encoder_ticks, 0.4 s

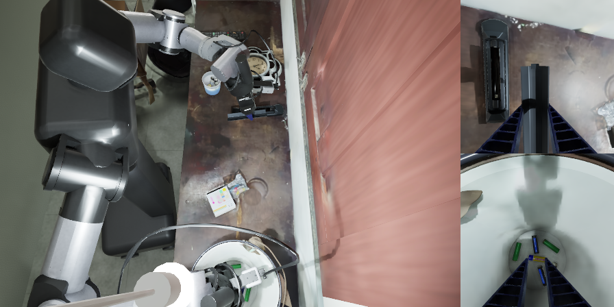R joints 29 -65 -36 -114 -79 70 -103, 277 -501 170, 46 6 -89, 18 -98 2, 26. L joints -51 35 -38 -95 48 85 40, 442 76 105, 29 -20 -93, -8 -98 19, 35. Camera 251 -472 1117, 7 37 -93, 98 -19 0
2380,1312,1634,752,1154,2841,877,26,1473,2443,1614,962,2589,3012,2507,35

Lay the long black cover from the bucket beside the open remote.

2341,1351,1723,780,1228,2799,843,25,1431,2405,1567,1038,2557,3030,2519,0
